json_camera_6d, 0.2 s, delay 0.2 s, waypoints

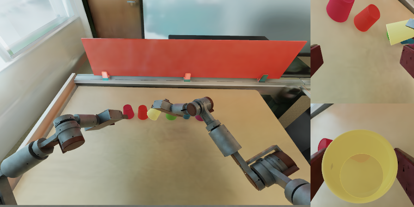R 15 30 890, -50 2 87, 82 33 46, 61. L -189 86 773, 40 8 91, 86 -38 -34, 84. Base. Camera 812, 0 -68 -73
{"right": {"position": [0.015, 0.030, 0.890], "rotation": [0.279, -0.943, 0.181, 0.823, 0.332, 0.462], "gripper": 0.061}, "left": {"position": [-0.189, 0.086, 0.773], "rotation": [-0.321, -0.920, 0.225, 0.857, -0.383, -0.343], "gripper": 0.084}, "base": [0.000, 0.000, 0.000]}

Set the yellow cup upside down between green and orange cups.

{"right": {"position": [0.015, 0.014, 0.932], "rotation": [-0.136, -0.991, -0.018, 0.939, -0.134, 0.315], "gripper": 0.020}, "left": {"position": [-0.239, 0.093, 0.781], "rotation": [0.062, -0.997, -0.042, 0.953, 0.072, -0.294], "gripper": 0.084}, "base": [0.000, 0.000, 0.001]}
